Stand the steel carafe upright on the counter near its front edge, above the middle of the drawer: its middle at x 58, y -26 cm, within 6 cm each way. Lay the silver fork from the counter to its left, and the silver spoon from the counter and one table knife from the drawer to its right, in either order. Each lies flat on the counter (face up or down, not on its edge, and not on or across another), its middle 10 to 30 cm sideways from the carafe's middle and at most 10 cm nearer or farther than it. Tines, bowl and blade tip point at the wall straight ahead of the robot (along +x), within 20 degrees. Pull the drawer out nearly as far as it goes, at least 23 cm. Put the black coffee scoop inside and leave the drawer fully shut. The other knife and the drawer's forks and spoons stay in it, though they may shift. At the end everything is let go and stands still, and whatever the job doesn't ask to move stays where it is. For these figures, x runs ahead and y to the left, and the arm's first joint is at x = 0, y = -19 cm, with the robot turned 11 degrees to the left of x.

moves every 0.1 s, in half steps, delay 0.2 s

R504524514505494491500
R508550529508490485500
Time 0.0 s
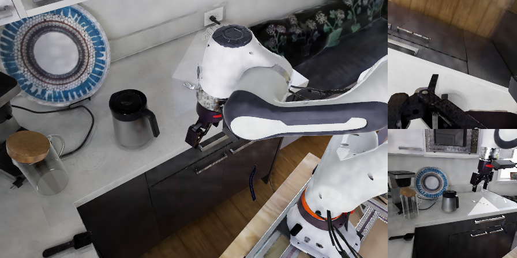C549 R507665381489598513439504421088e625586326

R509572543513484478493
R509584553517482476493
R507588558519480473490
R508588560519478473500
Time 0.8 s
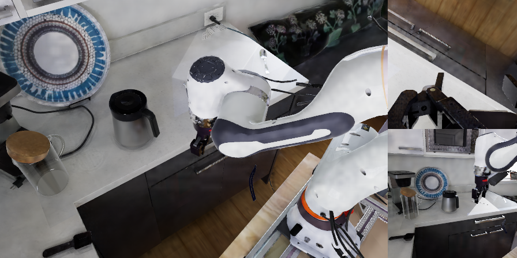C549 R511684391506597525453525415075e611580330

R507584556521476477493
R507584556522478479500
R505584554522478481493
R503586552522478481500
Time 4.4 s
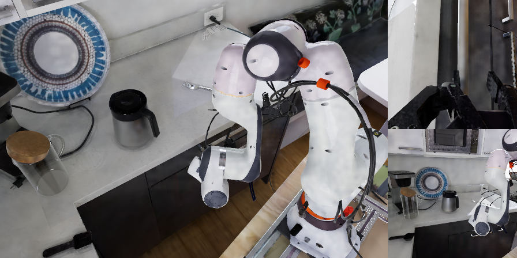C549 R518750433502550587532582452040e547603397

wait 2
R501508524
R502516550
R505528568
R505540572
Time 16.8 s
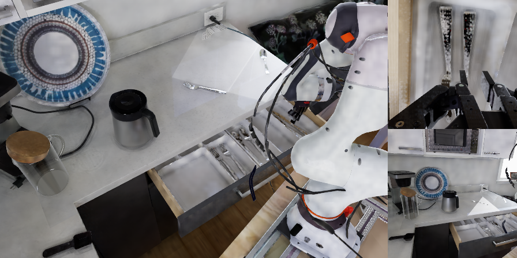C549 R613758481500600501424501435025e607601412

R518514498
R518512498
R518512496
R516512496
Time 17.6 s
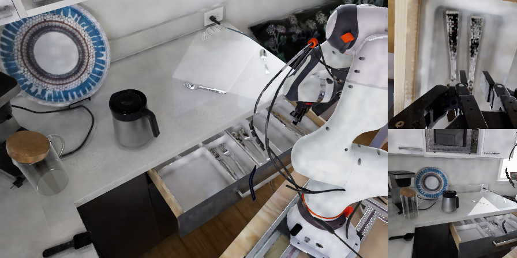C549 R616760481500600500425500434025e608603413

R496496499
R496496499
R496496499
R496496499
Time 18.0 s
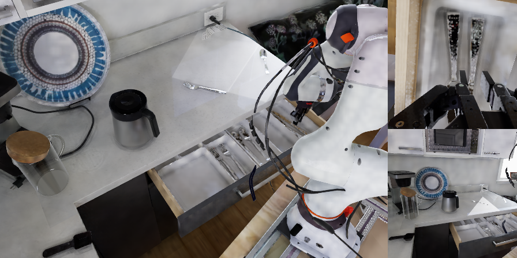C549 R616760481500600499425500434025e609603414

R496496499
R496496499
R498496498
R500496498
R500496498
R500496498
R500496498
R499498496
hold
R499500496
R499500496
R484516500498500502500
R470530504497500504500
R470530504
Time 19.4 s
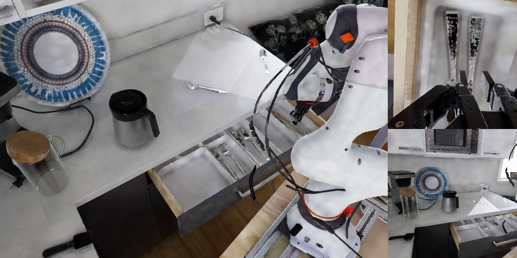C549 R616760481500600499425499434025e608603414

R481544506
R493554509
R502558512
R504552518
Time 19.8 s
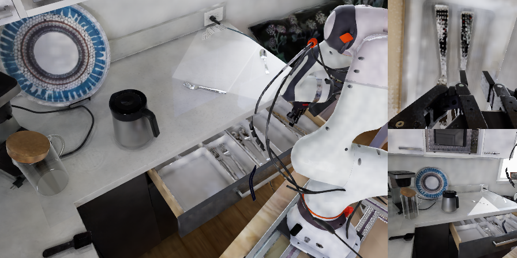C549 R612762480498600497425497433025e608604415

R507548521
R507544523
R507538523
R507536521
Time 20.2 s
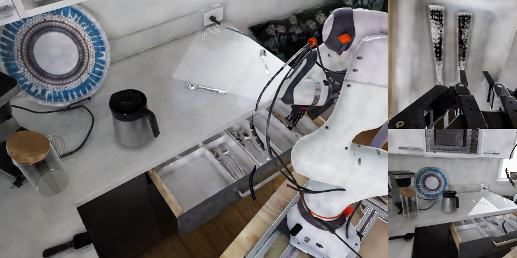C549 R611767479498600495425495434025e609607417

R507536523506502499500
R509534521506500499500
R509534521506500499500
R509532521
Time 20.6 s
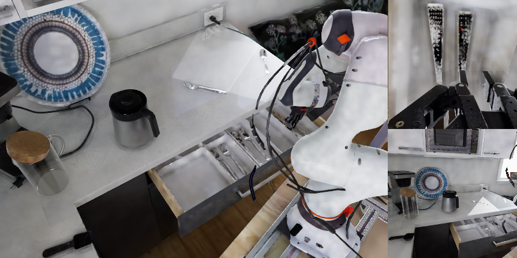C549 R611769479497600495425495434025e609609418

R509530521
R508528519
R510528519
R510526519
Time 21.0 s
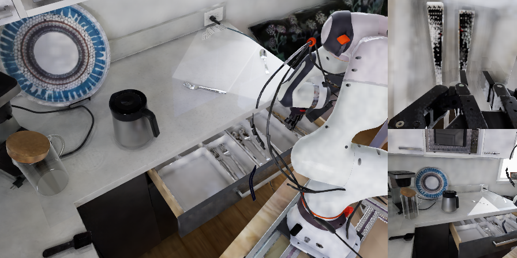C549 R611770479497600495425495434025e609610419

R510526519
R510526519
R508524519506500497500
R510522519506500497500
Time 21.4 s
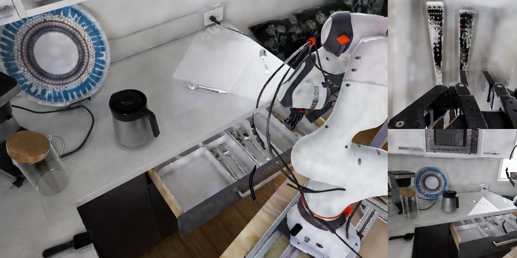C549 R611771479497600495425495434025e609611419

R510522519
R508520515
R505516511
R501510508
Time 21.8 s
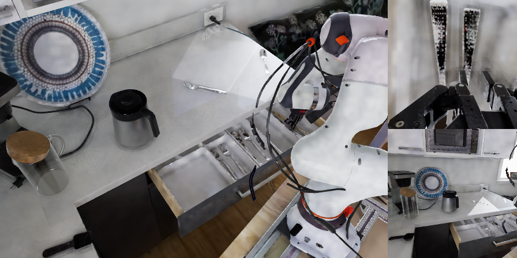C549 R612773481497600497425496434025e609612420

R501502504
hold
hold
hold
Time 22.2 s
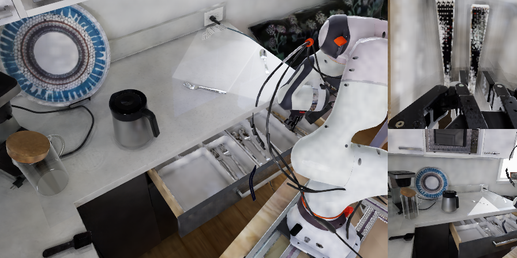C549 R612774482498600498425497434025e609614421

R499500496
R499500496500502500476
R499500496500502500476
R499500496500502500478
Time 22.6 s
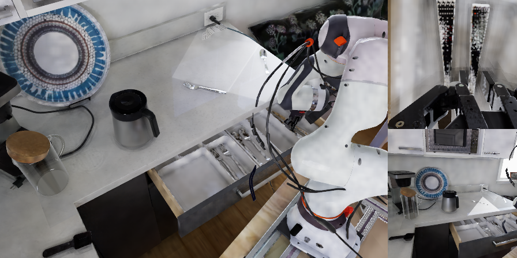C549 R612774482498600498425497434023e609614421

R501498496500500500488
R501498496500500500489
R501498496500500500489
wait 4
R501470496496500497490
R501440496491500493490
R501410494484502488490
R501386492480504482490
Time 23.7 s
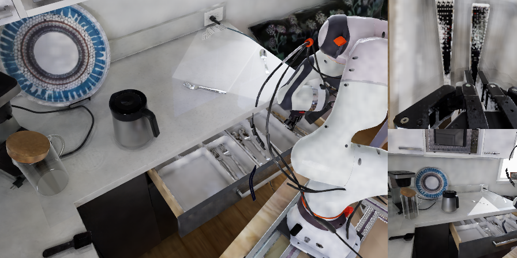C549 R612774482498600498425498434012e608613421

R501372490477506479490
R502370486477508475490
R510380470477508477490
R521392457479508480490
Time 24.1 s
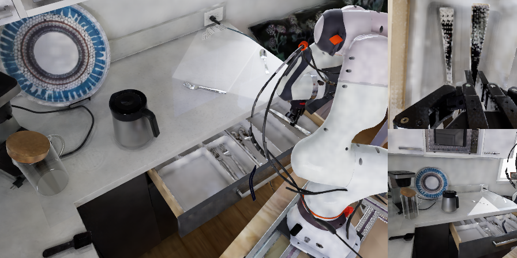C549 R613762482506599490423498436012e603606417

R535412439486506488490
R543428424491504493490
R547434411494504497490
R545434408
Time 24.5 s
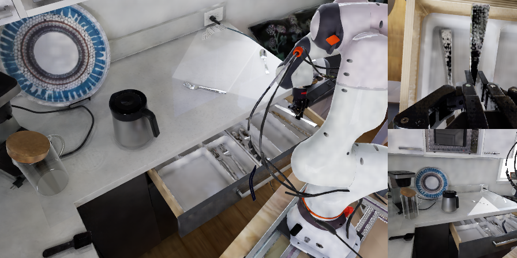C549 R617749478515597482421501438012e598598411

R531418424503502506490
R517402439507502509490
R501388462514504514490
R487380477518504518490
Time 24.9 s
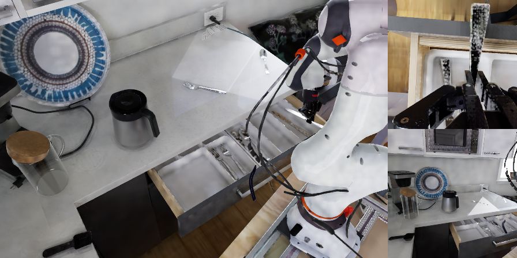C549 R624743467516597480419501441012e599591403

R465384496521504520490
R451392508520504518490
R431422525516502514490
R416450537510500513490
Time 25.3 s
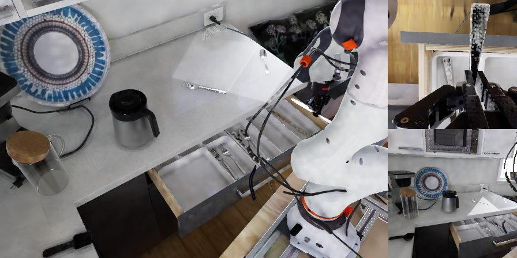C549 R625729465510599488417502444012e599583390

R409474546505498509490
R406488552501500508490
R407492562501500508490
R408494570501500508490
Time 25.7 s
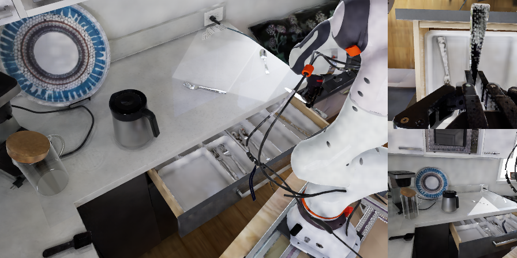C549 R615722470507600495417503445012e596581385

R410498572499502508490
R411500574499502508490
R410500572499502506490
R408500572497502506490
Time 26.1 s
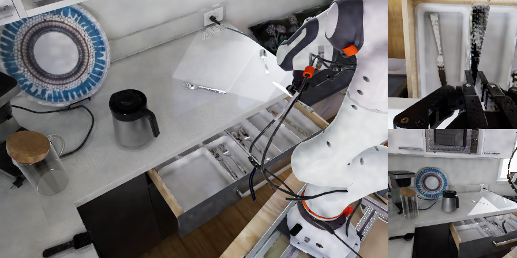C549 R603722479506600497417503444012e594582388

R408498572497502506490
R408498572497502506490
R408498572497500508490
R408498570497500508490
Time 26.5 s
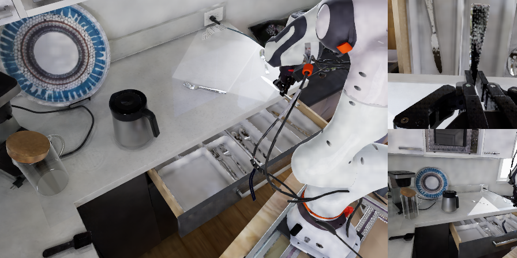C549 R592722488505600499417504445012e591585394

R406498570497500508490
R406498570497502506490
R406502568497502506490
R411506564497502506490
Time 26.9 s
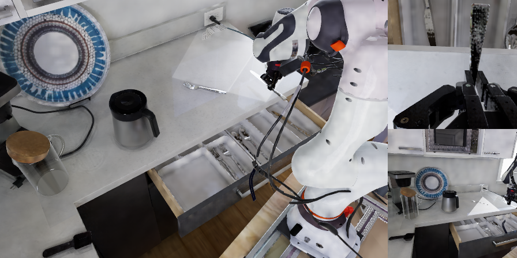C549 R581723497504600501417504444012e589589400

R430506549495500507490
R450520537495500505490
R465528525495500505490
R472530518495502505490
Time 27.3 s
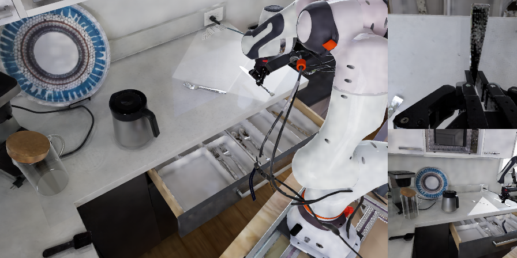C549 R571724505503600502417503444012e586594406

R476528515495502505490
R476522515497500504490
R476512515
R477510513
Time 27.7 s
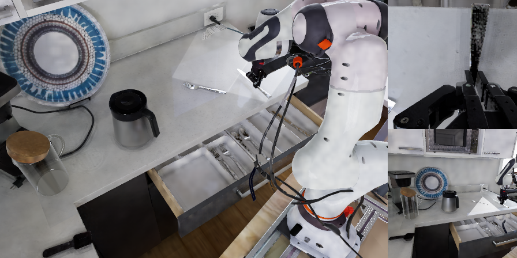C549 R569730506502600500417502445012e585597409

R477508513
R479508513
R479510513
R481512512
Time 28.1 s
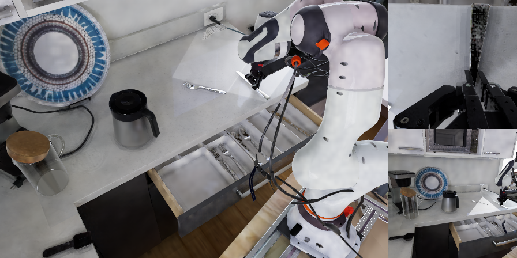C549 R568732507502600500417502445012e584599411

R481506510
R481502510
R481498510
R481498510
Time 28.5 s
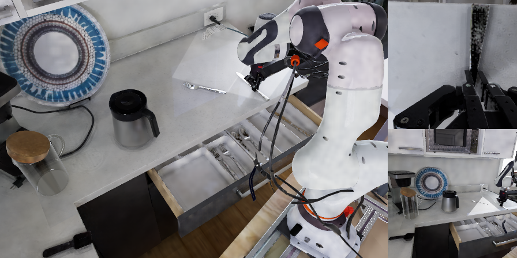C549 R568734507502600500417502445012e584600412

R481498510
R481498510
R483498508
R487498506
R492498501
hold
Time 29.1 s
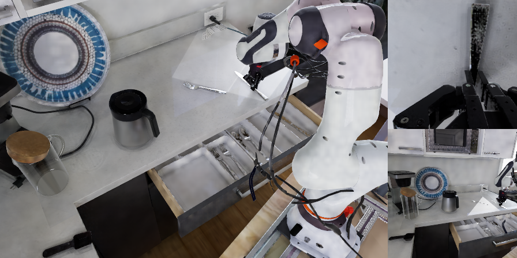C549 R567734508502600501417502444012e584600412

hold
R501498496
R501498496
R501498496
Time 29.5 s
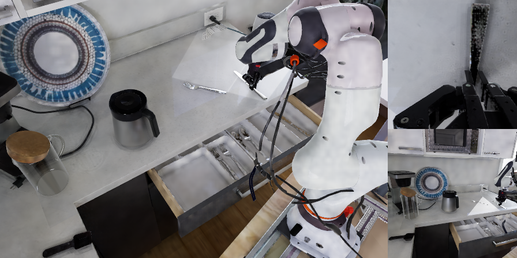C549 R566734509501600501416501445012e584601413

R502498498
hold
hold
hold
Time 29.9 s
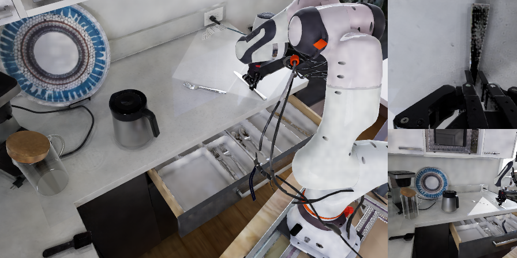C549 R566734508501600500417500445012e584601413

R502500500500500500524
R502500500500500500524
R502500500500500500524
R502500498500500500515
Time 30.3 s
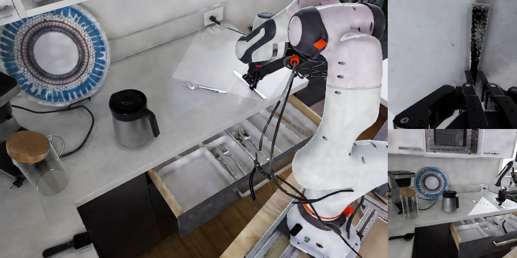C549 R566734508501600500417500445016e584601413

R502500498500500500505
hold
hold
hold
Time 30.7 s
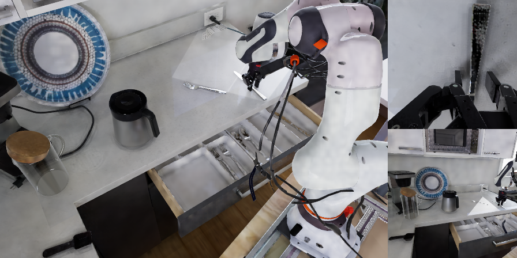C549 R566734509501600500417500445036e584600413

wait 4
R502472498
R502444498
R510426513502508502500
R518414528502514502500
R531436551504524503500
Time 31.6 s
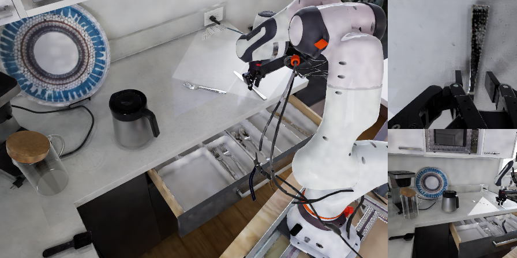C549 R566731509500600500417500445035e584600412

R541462567506530503500
R546488579506536503500
R547506585506538501500
R546514591506540501500
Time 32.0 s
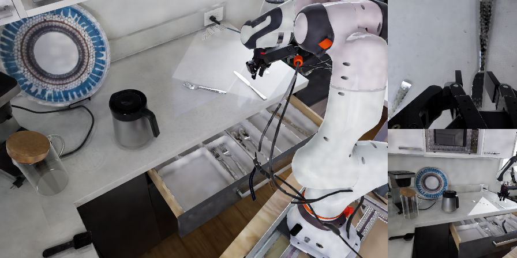C549 R570721515498600502412500453035e586598410

R544518595506540501500
R543518597506540501500
R543516599508540501500
R530512577506530499500
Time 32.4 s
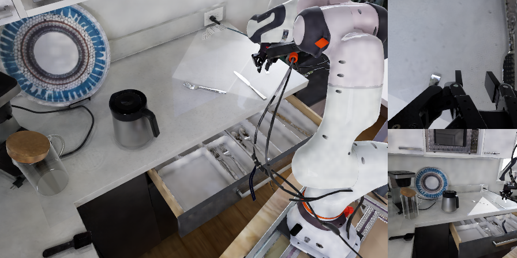C549 R578721525497600506405499469035e588602415

R527512571504528499500
R524510565504526498500
R524508565504526498500
R519508552504520498500
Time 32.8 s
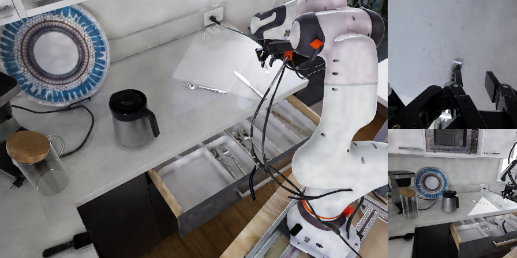C549 R583722535497600509401499483035e589608420

R516508546504516498500
R513508543504516498500
R513508539504516498500
R513506537502514498500
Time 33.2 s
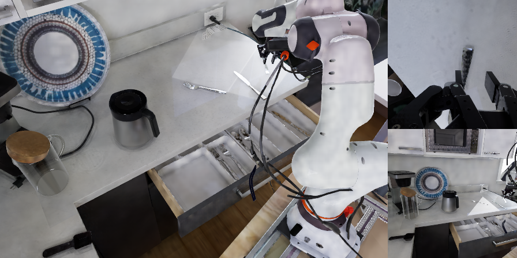C549 R586723541498599511400499491035e589613423

R512508533502512498500
R512506533502512498500
R512506531502512498500
R512506529502512498500
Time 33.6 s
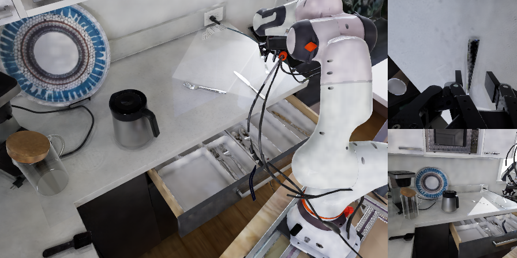C549 R588723544499599512400499496035e589615424

R507506523502510498500
R504508520502508498500
R502506514502506498500
R502506512500506498500
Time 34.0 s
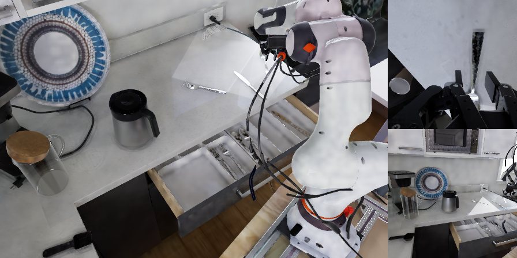C549 R589723547499599513400499499035e589617425

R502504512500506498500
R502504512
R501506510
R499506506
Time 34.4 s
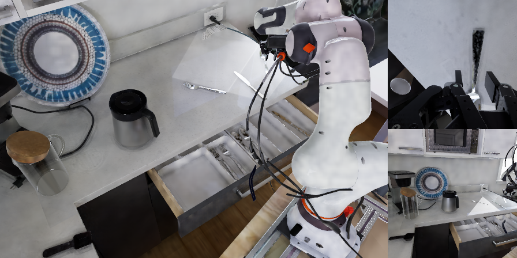C549 R589723547499599513400499500035e589618426

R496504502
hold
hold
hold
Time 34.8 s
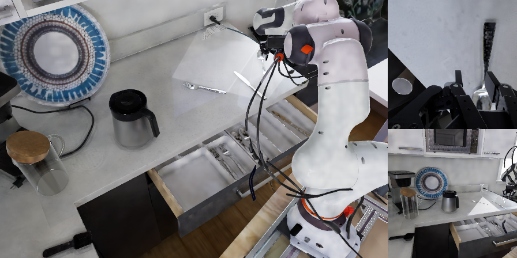C549 R589724549500599513400500502035e589620426

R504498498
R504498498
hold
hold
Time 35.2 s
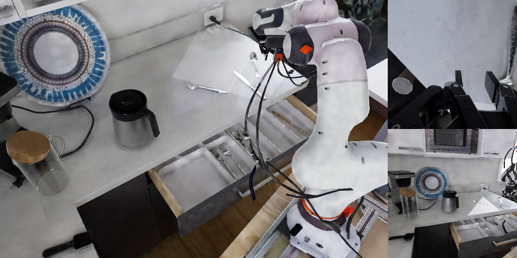C549 R589724549500599513400500502035e588620427

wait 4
R474500489500494500500
R449504482500490500500
R426506475500486500500
R418506470502486498500
R436502474502488498500
R453510478504490498500
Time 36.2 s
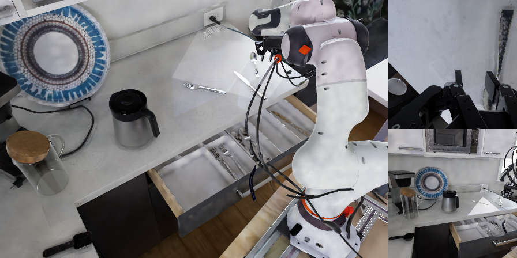C549 R583725548499599512400499499035e587620426

R469516482504492498500
R478520485506492497500
R486524488506494497500
R493524493506494497500
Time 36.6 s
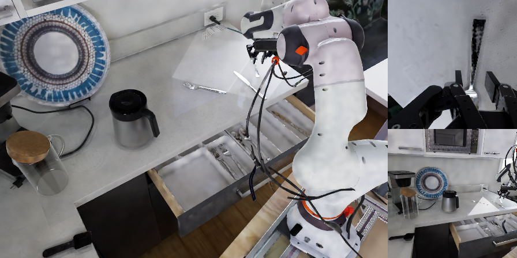C549 R575727545499599511400499495035e583619426

R497518494506496497500
R500518498506496497500
R500520502506496497500
R500516502506496497500
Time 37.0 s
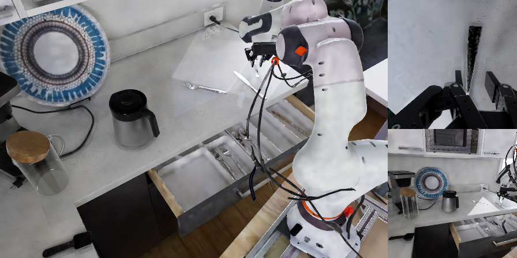C549 R573730543498599511400499494035e583619425

R499518504506496497500
R499520504506496497500
R499520506506496497500
R499520506506496497500
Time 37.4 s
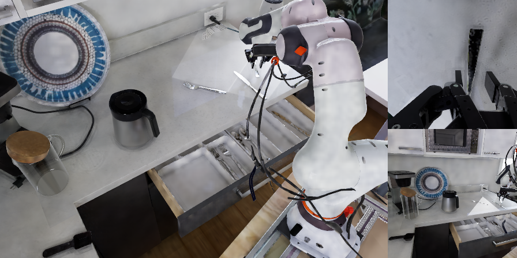C549 R574731543499599511400499494035e583619426

R499516506506496497500
R499512506506496497500
R497508506506496497500
R497508508506496497500
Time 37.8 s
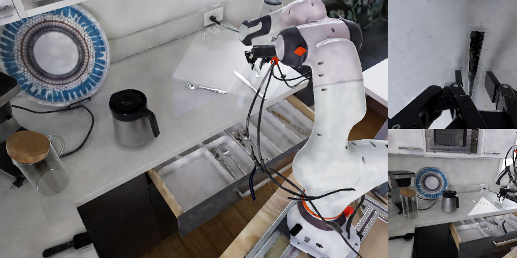C549 R574733543499599511400499494035e583620426

R499508504504496498500
R500506502
hold
hold
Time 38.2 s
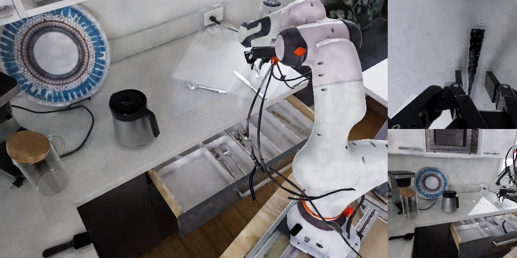C549 R573733543499599513400500493035e583620426

hold
hold
R500498500500500502465
R500498500500500502465
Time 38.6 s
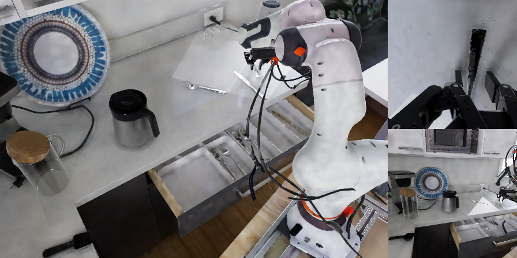C549 R573734544500599513400501492035e583620426

R500498500500500502468
R500498500500500500478
R500498498500500500487
R500498498500500500490
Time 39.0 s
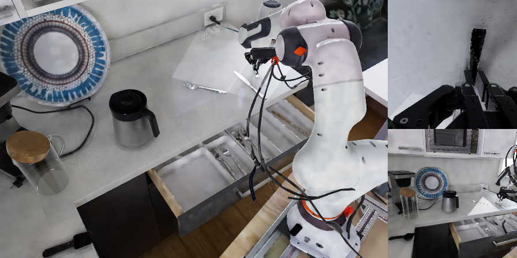C549 R574734544499599514400500493012e583620426

R500498498500500500490
R500498498500500500490
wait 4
R500470498
R500442498
R504424483500492500490
R508416465498482500490
